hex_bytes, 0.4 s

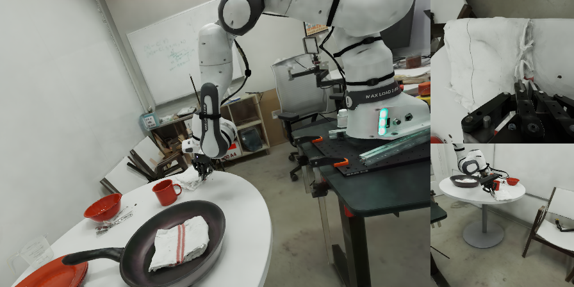R -199 424 872, -34 90 26, 70 43 -57, 10. Camera 445, -10 31 95, 95 30 0

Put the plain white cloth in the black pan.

80061B4457F389B97BFFD
